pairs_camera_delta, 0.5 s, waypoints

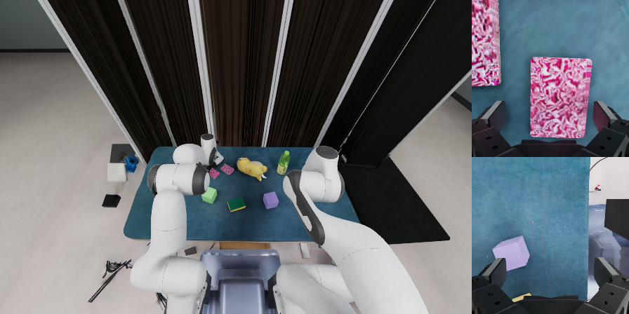R 293 184 864, 0 61 79, -5 79 -61, 85. L -161 93 1313, 0 63 77, -62 60 -50, 85. Camera 1097, 0 -63 -77

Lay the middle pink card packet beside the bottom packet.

L: position x=-9 y=+5 z=+0 rotation rx=+0.1 ry=+0.2 rz=-0.1 grip=-1
